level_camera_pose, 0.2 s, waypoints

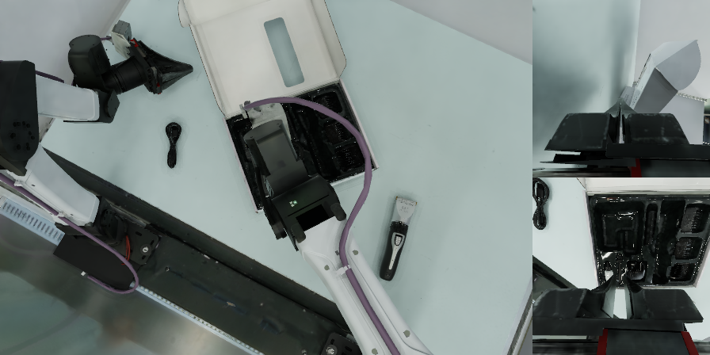R 15 646 122, -15 86 50, 95 -2 32, 16. L -183 706 366, 76 32 56, 25 -95 21, 0. Camera 757, 0 99 17, 100 0 0
R504662281485586550595498532016 L454676342576532556525405521000

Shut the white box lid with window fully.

R503660281484585551595498532016 L454676342576533556525405521000
